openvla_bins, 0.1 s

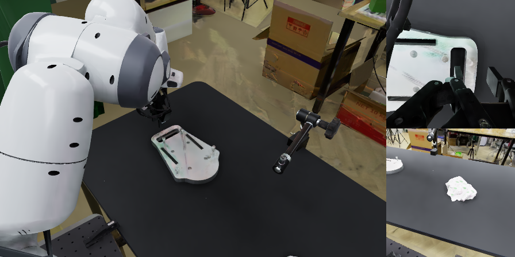R -125 -26 1079, -2 74 67, -63 -53 57, 34. Camera 817, 0 -73 -68

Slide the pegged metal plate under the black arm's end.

128 128 128 129 128 128 105
